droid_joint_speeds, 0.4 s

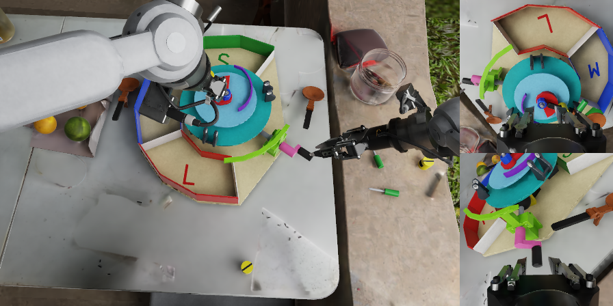R joints -122 -31 58 86 92 -18 -55, 465 -216 65, 4 75 -66, 72 -48 -50, 35. L joints 107 63 -89 -100 7 -42 48, 509 25 233, 32 -13 -94, 39 92 1, 33. Camera 122 -27 896, 37 1 -93, 4 -100 0

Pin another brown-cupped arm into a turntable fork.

[0.00, 0.00, 0.00, 0.00, 0.00, 0.00, 0.00, 0.61, -0.22, 0.07, -0.07, -0.34, 0.06, 0.09, 0.01, 0.62]
